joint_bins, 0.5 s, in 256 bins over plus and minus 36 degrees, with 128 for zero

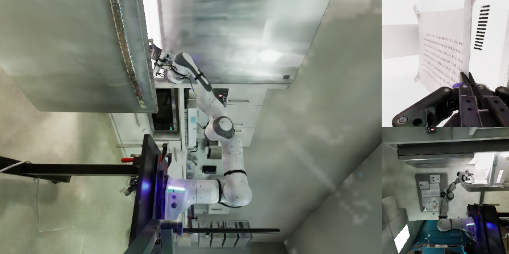R joints 6 89 13 -50 23 151 12, 758 240 -177, 20 44 -88, 42 77 48, 2. Camera -10 835 131, 40 -92 0, 0 0 100

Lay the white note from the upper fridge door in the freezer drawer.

133 127 128 139 128 121 136 0
